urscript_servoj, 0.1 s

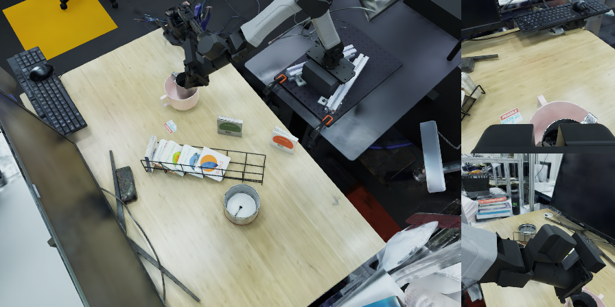R joints -24 117 78 7 8 5, 494 -238 128, 71 -46 -53, -55 -84 0, 1. Camera 942 470 1245, -30 -33 -89, -74 67 0
servoj([-0.4128, 2.0492, 1.3535, 0.1251, 0.1397, 0.0887])
rq_move(251)

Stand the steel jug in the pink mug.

servoj([-0.4099, 2.0919, 1.3426, 0.1614, 0.1448, 0.0923])
rq_move(255)
